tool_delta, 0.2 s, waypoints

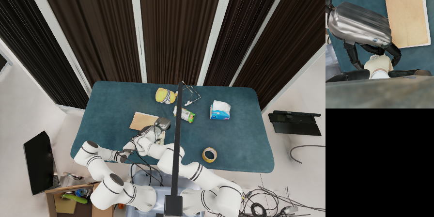R -20 1051 528, -29 95 13, 38 -1 92, 26, tips -17 92 125, -29 115 144, -30 75 86, -44 81 72, -61 76 63. L -18 1136 523, 93 34 -13, 14 0 99, 54, tips 8 87 133, 24 130 154, 27 75 91, 37 80 75, 56 79 69. Camera 1271, 0 84 55, 100 0 0

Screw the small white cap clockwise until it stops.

R497500501500499501533t499498503i500505502 L501502498499501500453t500499501i500500500
